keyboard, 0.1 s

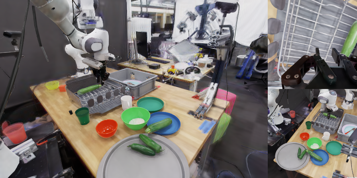R -253 340 860, -19 98 9, -83 -21 52, 38. Camera 502, -2 43 90, 100 5 0

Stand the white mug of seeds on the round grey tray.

> d24 r4 s11 q3 l1
